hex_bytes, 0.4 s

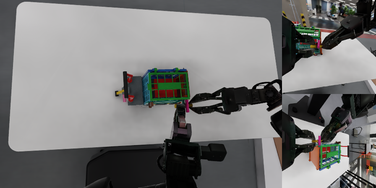R 319 708 79, -70 71 -6, -8 0 100, 13. L 268 710 71, 24 67 70, 6 71 -70, 15. Camera 843, 17 97 16, 98 -18 0

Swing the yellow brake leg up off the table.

801805802811807802B8B8087FE8087FF80A805B0B
